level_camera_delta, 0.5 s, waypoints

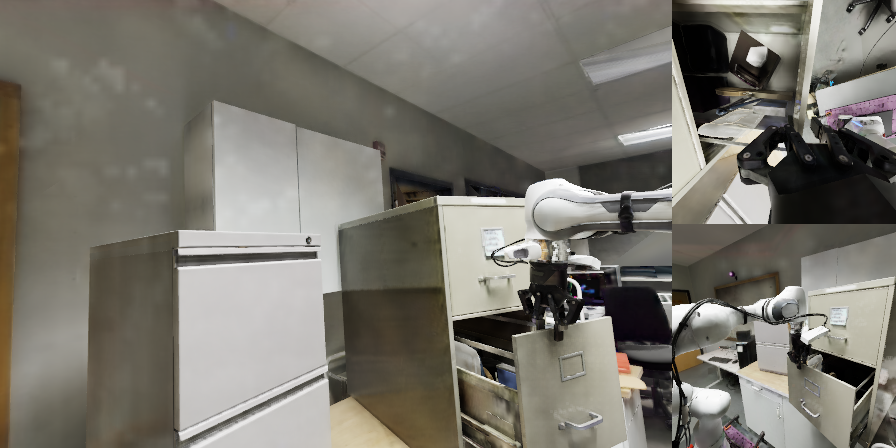R 480 201 771, -3 99 10, 42 10 -90, 33. Camera 620, 1 -10 100, 100 5 0

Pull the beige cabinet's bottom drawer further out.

R494505500503503503467
